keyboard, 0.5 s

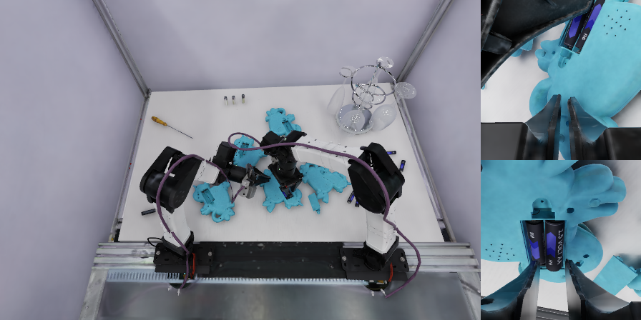R 113 887 371, -1 100 0, 90 1 44, 21. L 40 888 413, 94 29 -19, -34 67 -66, 7. Camera 934, -6 87 49, 100 6 0

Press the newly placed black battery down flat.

R> a1 r11 s2 i1 j2 x1 L> f1
